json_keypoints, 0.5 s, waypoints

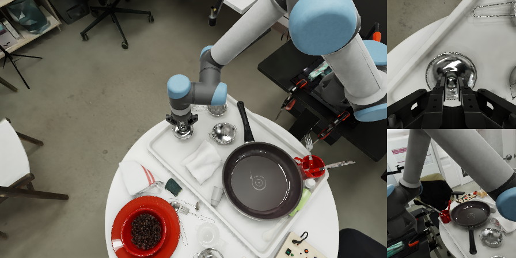R 522 -346 83, 0 -1 -100, -74 67 -1, 16. Camera 795 44 1017, -28 -33 -90, -74 67 -1
{"arm": {"points": [521.9, -345.4, 202.5, 535.5, -358.6, 82.6, 508.4, -334.2, 82.4]}}

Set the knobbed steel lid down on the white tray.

{"arm": {"points": [598.8, -322.6, 173.0, 606.0, -328.5, 52.9, 590.6, -315.8, 53.0]}}
